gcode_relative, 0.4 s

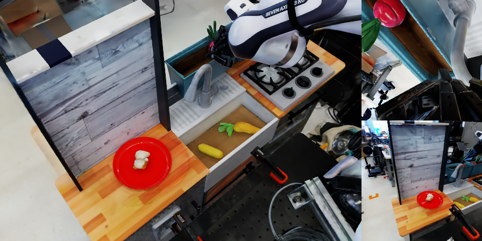R 672 -226 331, 53 23 -82, -76 56 -33, 0. Camera 154 282 1038, 45 -34 -83, -61 -80 0

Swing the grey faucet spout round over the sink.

G91 G1 X8.3 Y44.7 Z-15.3 A-0.6 B1.1 C1.1 S0.2
